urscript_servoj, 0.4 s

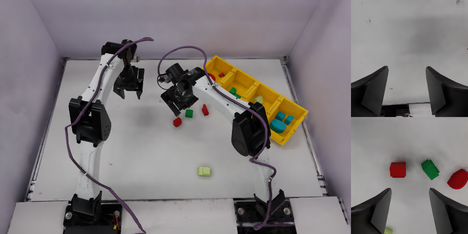R joints 37 128 116 -58 1 -4, 389 -18 100, 29 19 -94, 64 -77 4, 58. L joints -15 133 133 -80 0 -11, 439 187 131, 18 -4 -98, -6 -100 3, 60. Camera -149 25 952, 51 -2 -86, -2 -100 1
servoj([0.6421, 2.2292, 2.0185, -1.0111, 0.0229, -0.0624]) # right
rq_move(100) # right
servoj([-0.2595, 2.3140, 2.3204, -1.3886, 0.0036, -0.1967]) # left
rq_move(94) # left

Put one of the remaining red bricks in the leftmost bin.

servoj([0.6738, 2.2280, 1.9142, -0.9314, -0.0094, -0.0225]) # right
servoj([-0.2570, 2.3035, 2.3136, -1.3796, 0.0102, -0.1946]) # left
rq_move(93) # left
